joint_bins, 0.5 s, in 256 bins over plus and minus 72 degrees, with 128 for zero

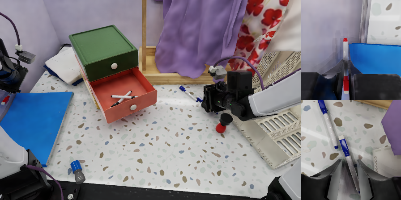R joints 14 101 34 31 -6 -5, 385 -189 19, 75 31 -58, 38 -92 1, 32. L joints 32 102 57 -3 -6 41, 345 573 60, 50 45 -74, 4 -87 -50, 8. Camera -111 8 568, 66 4 -75, 8 -100 2

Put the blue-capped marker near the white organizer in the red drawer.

128 130 128 128 129 128 93 128 128 128 128 128 128 0
